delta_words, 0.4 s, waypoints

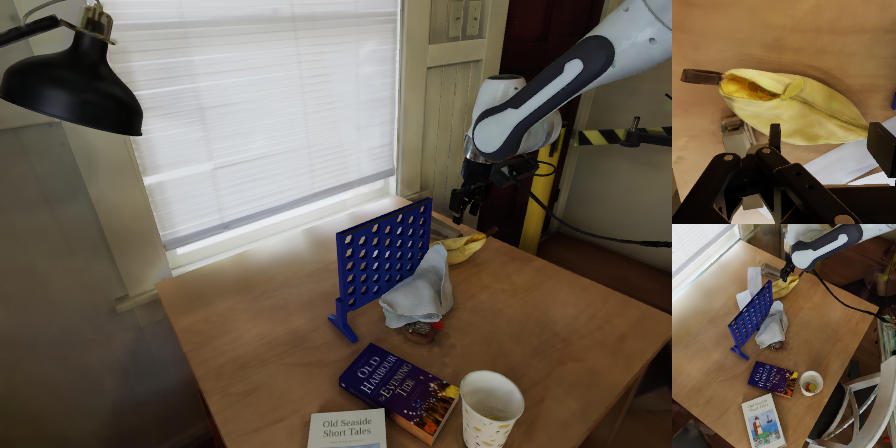R 305 454 854, -9 99 12, -79 0 -61, 66. Camera 605, -3 47 88, 100 6 0

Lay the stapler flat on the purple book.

R left 12 down 50 away 152 tipaway 1 ccw 6 close 1
